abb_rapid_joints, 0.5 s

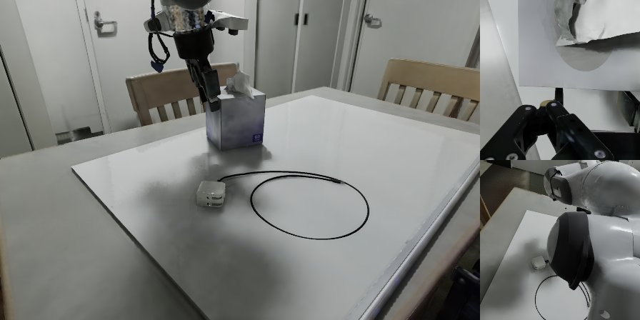R joints 9 53 9 -67 -24 114 -52, 739 140 115, 2 -26 -96, -97 23 -9, 59. Camera 170 509 318, 69 -56 -46, -62 -78 2
MoveAbsJ [8.9,52.5,9.5,-67.2,-24.1,114.3,-51.7], vmax, fine, tool0;
g_MoveTo 59.1;

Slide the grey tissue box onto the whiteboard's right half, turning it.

MoveAbsJ [0.2,45.5,10.6,-78.9,-22.3,117.1,-62.5], vmax, fine, tool0;
g_MoveTo 59.6;
